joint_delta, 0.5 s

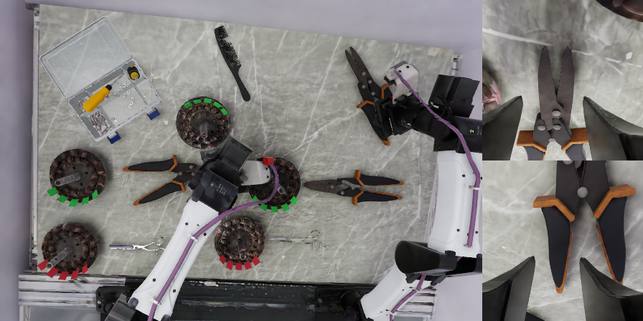R joints -5 147 139 -67 -12 -36, 530 -334 63, 29 19 -94, 54 -84 0, 46. L joints -30 126 98 -56 7 47, 370 98 36, 3 -17 -99, -97 -22 0, 63. Camera 477 96 804, -10 -8 -99, 5 -100 8

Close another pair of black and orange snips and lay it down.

R500500500500500500499 L497509461549498498501
